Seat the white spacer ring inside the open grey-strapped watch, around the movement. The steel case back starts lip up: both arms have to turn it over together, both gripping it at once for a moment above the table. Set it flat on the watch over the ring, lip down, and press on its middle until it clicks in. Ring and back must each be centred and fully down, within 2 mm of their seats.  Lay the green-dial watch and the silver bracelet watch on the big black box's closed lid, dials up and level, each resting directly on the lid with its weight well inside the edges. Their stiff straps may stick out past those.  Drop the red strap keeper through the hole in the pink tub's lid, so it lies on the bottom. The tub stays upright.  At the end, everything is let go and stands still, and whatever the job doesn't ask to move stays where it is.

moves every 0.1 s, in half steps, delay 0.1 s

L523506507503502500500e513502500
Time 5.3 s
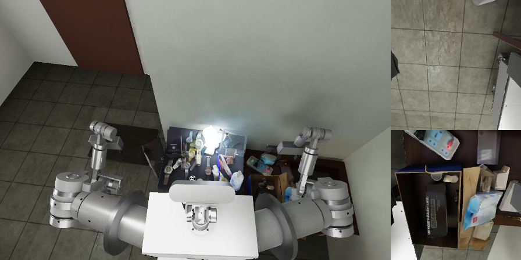C559 R637818393500600499600500497096e645800340 L371816397499600500600501495096e368800346

L586520526507506498500e548508496
L665532541512510495500e589510491
L732532539519514490500e619510483
L777518526524518487500e637504472
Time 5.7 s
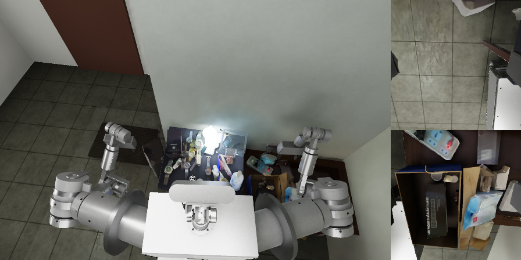C559 R637818393500600499600500497096e645800340 L397821404502600509600498490096e379801345

L794496503527520481500e640496465
L777474483525518480500e627488461
L722464473521516481500e601484468
L637472478513510488500e561488478
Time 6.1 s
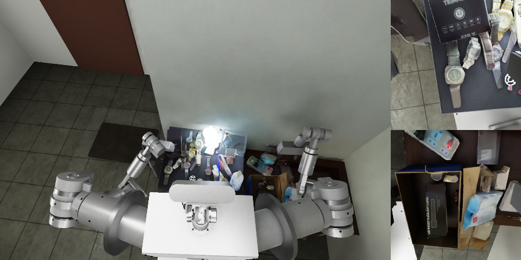C559 R637818393500600499600500497096e645800340 L461818404520594529596487475096e406800338

L552490489504504495500e523496491
L507498498
hold
hold
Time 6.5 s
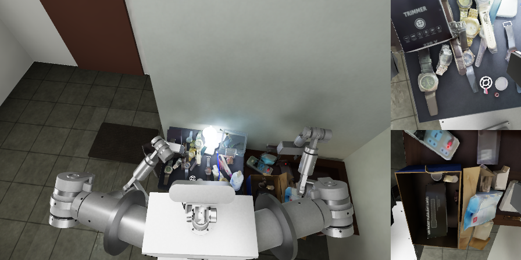C559 R637818393500600499600500497096e645800340 L467816402523593530595485473096e410800336

hold
L497528495495500503500e490504499
L483594483482496511500e467512498
L459662465469492521500e444518497
L432692447461488527500e433518498
L417676443464486527500e437516497
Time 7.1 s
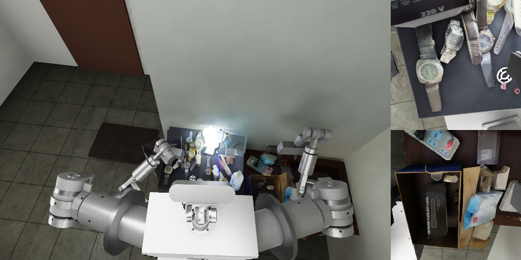C559 R637818393500600499600500497096e645800340 L462841397512598514597492479096e404802336

L434616460477488517500e457510495
L470544483492494506500e481504497
L494508498
hold
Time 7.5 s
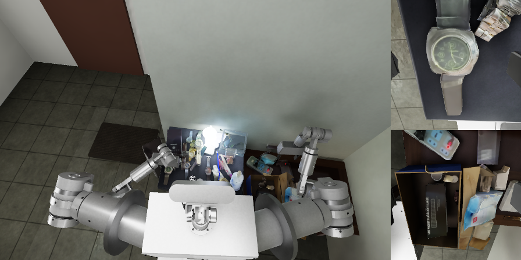C559 R637818393500600499600500497096e645800340 L451861390501600501599499486096e396804335

hold
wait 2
L500512497500500500476
L498524496500500500476
L498518496499500502492
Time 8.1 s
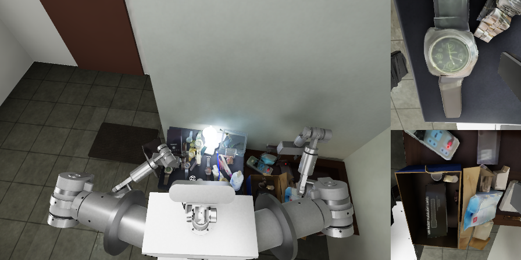C559 R637818393500600499600500497096e645800340 L452862390501600501599499486078e396804335

L498518499
L500526500
L500528500
L498516499
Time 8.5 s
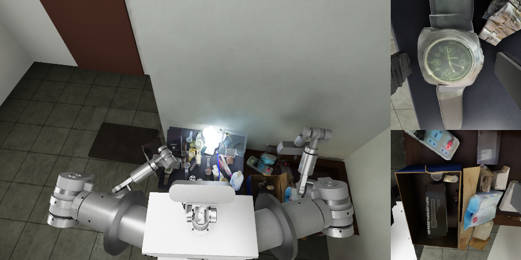C559 R637818393500600499600500497096e645800340 L451867389501600500599499486074e396804334

L498506499
L500506500
L500504500500500500470
L500500500500500500470
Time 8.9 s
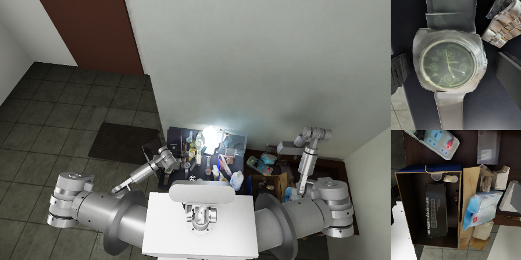C559 R637818393500600499600500497096e645800340 L451869389501600500599499486064e396804334

L500500500500500500490
L500500500500500500490
L500500500500500500490
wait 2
L500486484
L500474469
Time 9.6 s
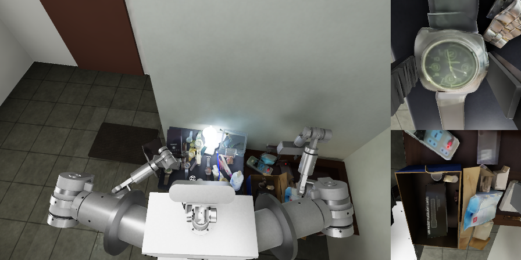C559 R637818393500600499600500497096e645800340 L451869389500600500599500486055e396804333

L503450466
L503430469
L503414484
L503402497
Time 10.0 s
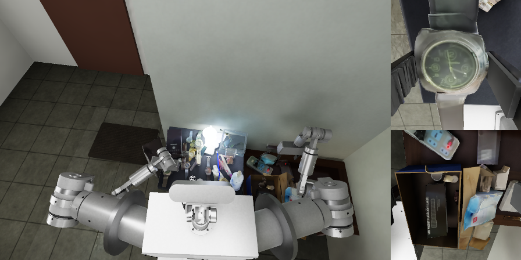C559 R637818393500600499600500497096e645800340 L451856382500600500599500486055e397805331

L506410521501492498490
L509428539501482498490
L512438554501474498490
L512448566501468498490
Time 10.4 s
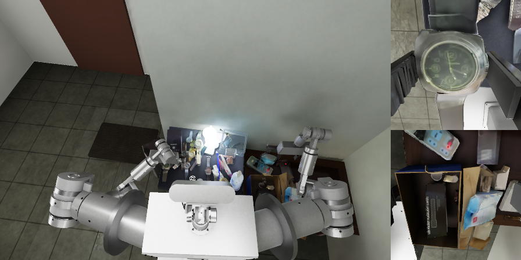C559 R637818393500600499600500497096e645800340 L452839387500600500600500496055e403801338

L511450570500466500490
L511450570500468500490
L510448572502466501490
L511450570502466501490
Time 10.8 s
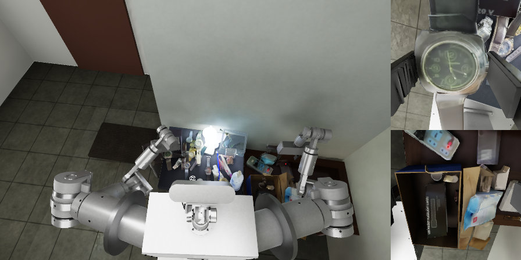C559 R637818393500600499600500497096e645800340 L454827404500600501597500525055e412792350

L508470541501482498490
L502490510
hold
hold
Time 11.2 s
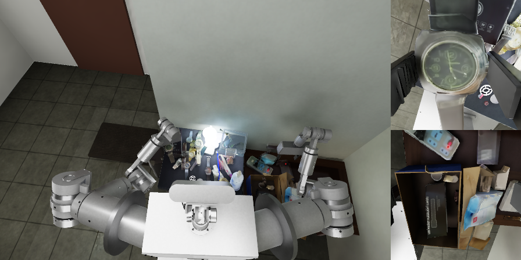C559 R637818393500600499600500497096e645800340 L455823409500600501595500532055e415788355

hold
L503504505500498500490e502496504
L513512519500492500490e502490513
L524520536499486502490e506478524
L528528550499478502490e508470533
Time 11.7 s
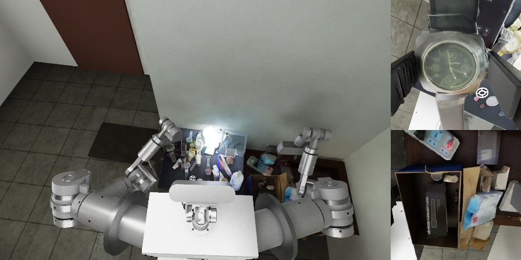C559 R637818393500600499600500497096e645800340 L458825412500600501593500537055e415786356

L529534561500472500490e508464541
L524540568499466502490e508458543
L514542570499462502490e509452545
L504540569500460500490e508452541
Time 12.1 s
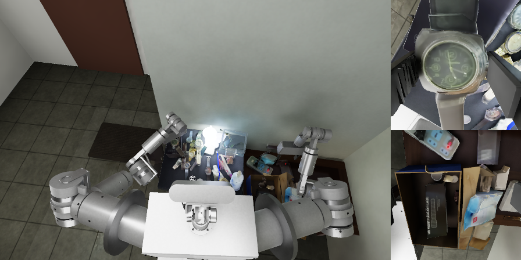C559 R637818393500600499600500497096e645800340 L464834426500600500582500557055e417778365

L496536567500458500490e507454538
L487532562502460501490e506454536
L482524553502466501490e502462528
L479516540502474501490e503470521
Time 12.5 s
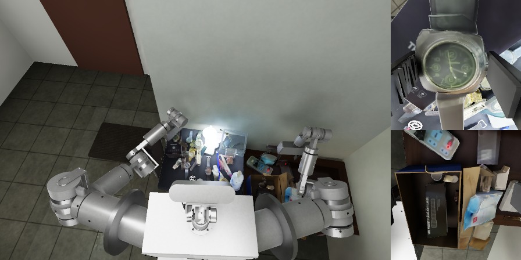C559 R637818393500600499600500497096e645800340 L463842440500600500561500579055e418769372

L488506524502484501490e501484511
L495504509500494500490e500494503
hold
hold
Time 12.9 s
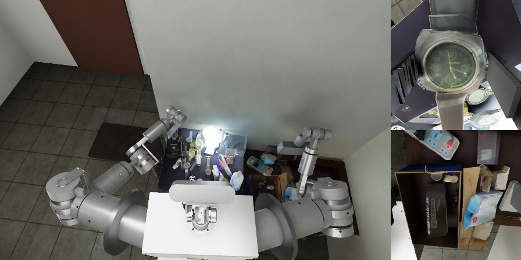C559 R637818393500600499600500497096e645800340 L460844444499600501552500585055e419765375

hold
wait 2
L500504500
hold
L500502500
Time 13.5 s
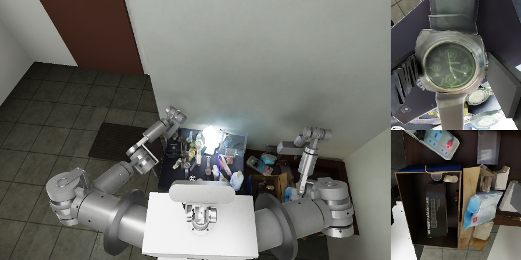C559 R637818393500600499600500497096e645800340 L460844444499600501552500585055e419765375

L500504500
L501504498
L501504498
hold
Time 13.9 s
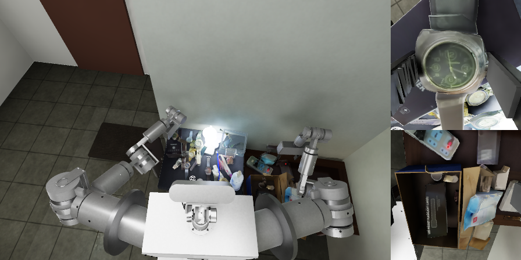C559 R637818393500600499600500497096e645800340 L461845444499600501552500585055e419765375

L500504500
L500504500
hold
L500502500
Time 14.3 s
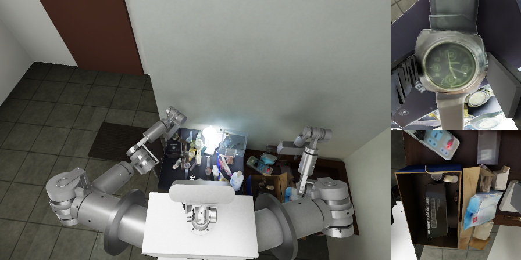C559 R637818393500600499600500497096e645800340 L461846444499600501552500585055e419765375

L500504500
L500506500
L500506500
hold
L500502500
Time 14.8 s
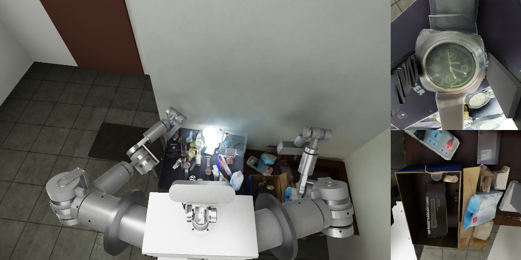C559 R637818393500600499600500497096e645800340 L461847444499600501552500585055e420765375

L500504500
L500506500
L500506500
hold
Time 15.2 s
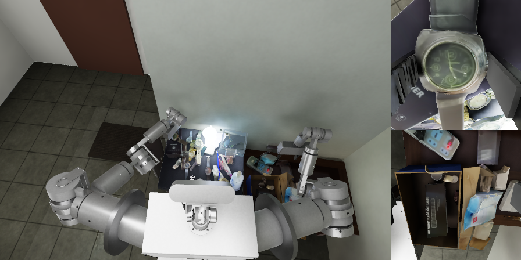C559 R637818393500600499600500497096e645800340 L461848444499600501552500585055e420765375

Le492500504
L500504500e492500504
L495504503
L500504500
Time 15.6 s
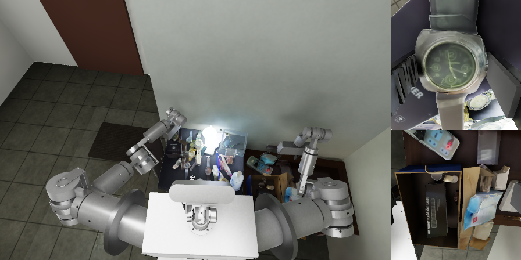C559 R637818393500600499600500497096e645800340 L461848444499600501553500585055e419765375

L501504498
L501504498
L501506498
hold
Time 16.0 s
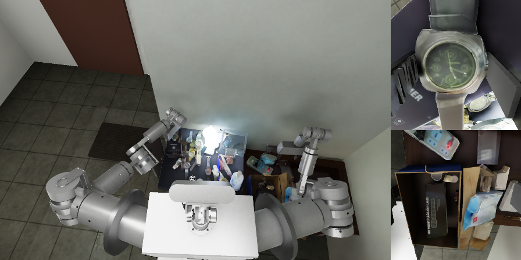C559 R637818393500600499600500497096e645800340 L460849444499600501552500585055e419765375

L500500500
hold
L501500498
L501498498
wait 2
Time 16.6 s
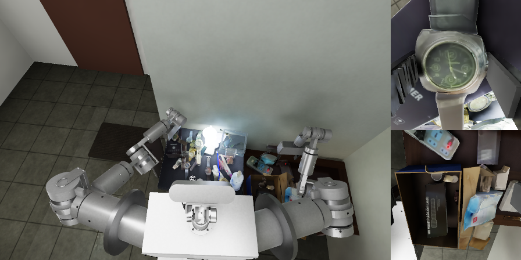C559 R637818393500600499600500497096e645800340 L460848444499600501552500585055e419764375

hold
hold
hold
L500500500500500500519
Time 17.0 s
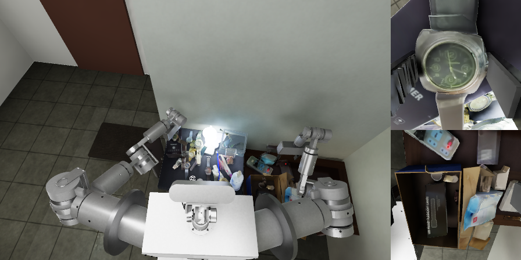C559 R637818393500600499600500497096e645800340 L461849444499600501553500585055e419764375

L500500500500500500519
L500500500500500500506
hold
hold
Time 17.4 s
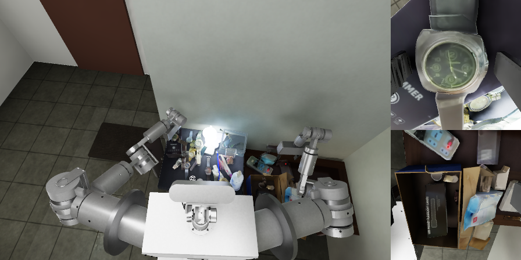C559 R637818393500600499600500497096e645800340 L461849444499600501552500585073e419765375

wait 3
L500472497
L500444497
L502434491500516500478
L504428483500530500478
L505428478501532498492
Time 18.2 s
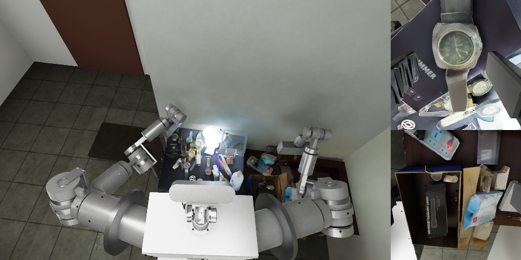C559 R637818393500600499600500497096e645800340 L461837442499600500559500580056e416766376

L505428478501534498500
L504430477500536500500
L507430477500536500500
L507426477500536500500
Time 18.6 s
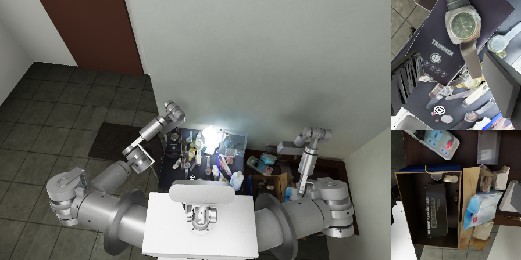C559 R637818393500600499600500497096e645800340 L462821436499600500579500562052e413766377

L505426478501536498500
L507426477501536498500
L507428477500536500500
L508426478500536500500
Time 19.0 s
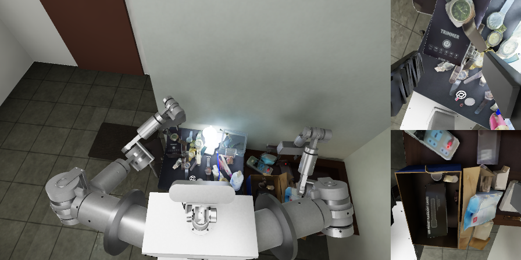C559 R637818393500600499600500497096e645800340 L463805430500600500593500538052e413763379

L507424477501536498500
L507426477501536498500
L507426477502536501500
L507424477502536501500
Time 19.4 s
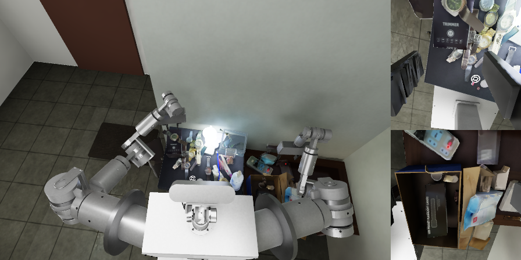C559 R637818393500600499600500497096e645800340 L463789425500600500599500511052e414757382

L508428478501536498500
L507426477501536498500
L507424477500536500500
L505456488500520500500
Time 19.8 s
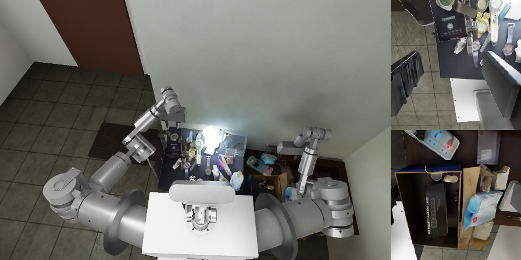C559 R637818393500600499600500497096e645800340 L464773419500600501599500483052e416750385

L501490498
hold
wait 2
L504520501500504500500e495512496
L510578503501514498500e482546487
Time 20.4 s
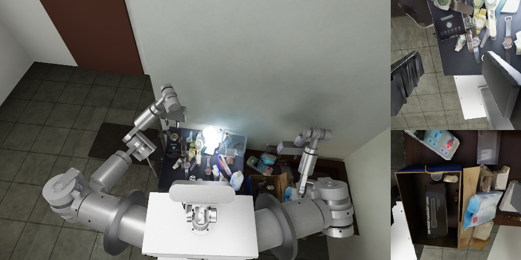C559 R637818393500600499600500497096e645800340 L465771418500600501597500477052e416749385

L514650499501528498500e465584473
L513708485500540503500e453608457
L505740463499550504500e444618442
L495746438497554503500e438616431
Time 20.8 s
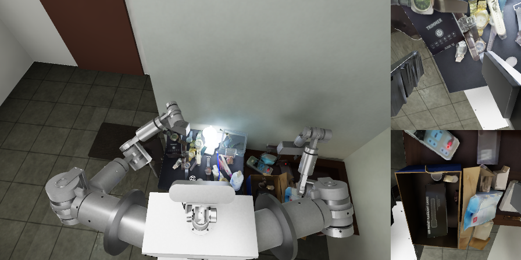C559 R637818393500600499600500497096e645800340 L469806417501600502589500454052e409765378

L486726420497552503500e439602430
L482678419497544503500e448578438
L487604444497526500500e468544460
L494540476498510499500e486518486
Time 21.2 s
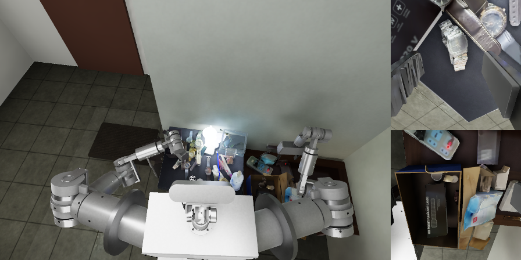C559 R637818393500600499600500497096e645800340 L467848402501600501567500426052e398784366

L497506497
hold
hold
hold
L498512499500500500491
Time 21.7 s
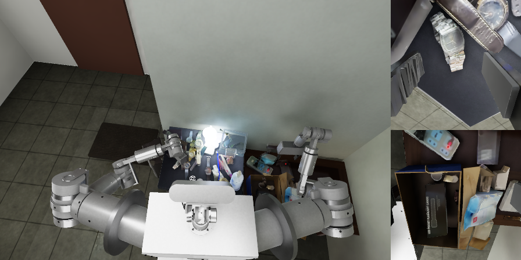C559 R637818393500600499600500497096e645800340 L466851401501600500565499424052e396786364

L498524499500500500491
L496528499
L496526499
L496528499
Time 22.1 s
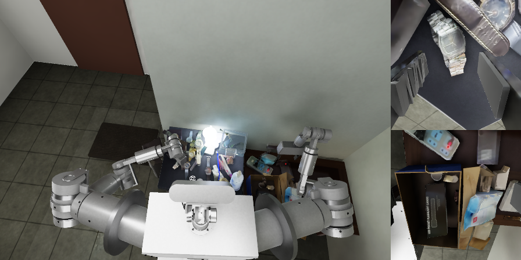C559 R637818393500600499600500497096e645800340 L466855401502600500565499424044e396787363

L496528499
L496524499
L497522500
L498526499
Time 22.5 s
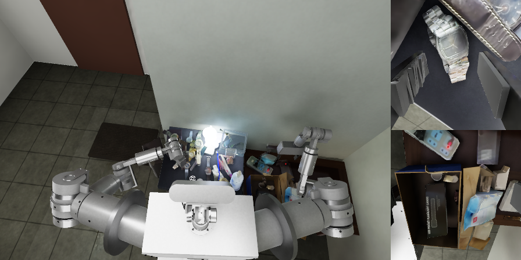C559 R637818393500600499600500497096e645800340 L465861401502600500565499424044e396788361

L498528499
L500524500
L502518501
L503516503
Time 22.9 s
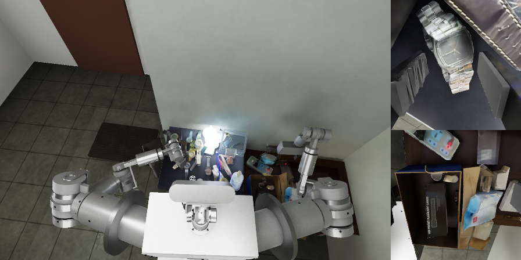C559 R637818393500600499600500497096e645800340 L465866401501600500565499424044e396789360

L502510501
L502504501
L500502500500500500478
L500500500500500500478
